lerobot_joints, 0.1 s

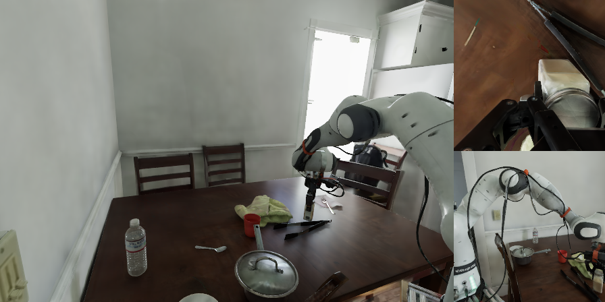R joints -32 46 -17 -91 19 135 -65, 478 -509 78, 1 0 -100, -14 99 -1, 45. Camera 175 569 590, 60 -77 -22, -78 -62 3
{"j1.pos": -32.5, "j2.pos": 46.2, "j3.pos": -16.9, "j4.pos": -90.7, "j5.pos": 19.0, "j6.pos": 134.8, "j7.pos": -65.2, "grip.pos": 50}

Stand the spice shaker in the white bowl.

{"j1.pos": -26.1, "j2.pos": 34.6, "j3.pos": -18.9, "j4.pos": -102.3, "j5.pos": 16.6, "j6.pos": 134.3, "j7.pos": -62.2, "grip.pos": 6}
